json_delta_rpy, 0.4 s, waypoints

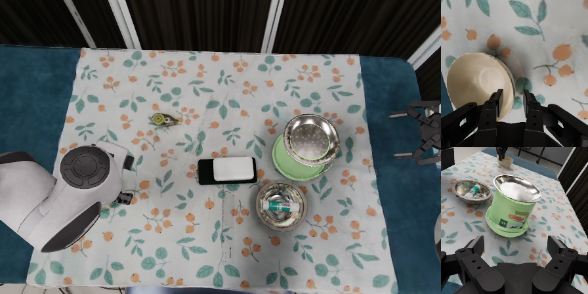R 568 -424 152, 2 89 -46, 95 13 30, 85. L 409 272 68, 6 24 -97, -21 -95 -25, 29. Camera 257 -8 834, 36 0 -93, 4 -100 1

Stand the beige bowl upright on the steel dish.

{"right": {"position": {"x": -0.1, "y": -0.1, "z": -0.1}}, "left": {"position": {"x": 2.1, "y": 0.6, "z": -9.1}, "rotation": {"roll": 0.4, "pitch": 0.7, "yaw": 0.1}}}
